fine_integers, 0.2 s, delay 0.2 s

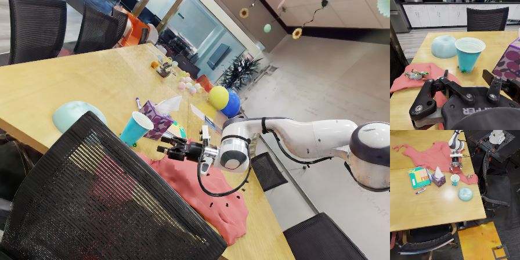R 729 58 92, 52 73 -44, 81 -58 -1, 85. Camera 178 600 453, 62 -73 -28, -43 -62 66
72861,5817,9220,-20601,-10484,-12853,8497

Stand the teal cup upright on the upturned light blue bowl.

75366,4904,7656,-20382,-10621,-13009,8758
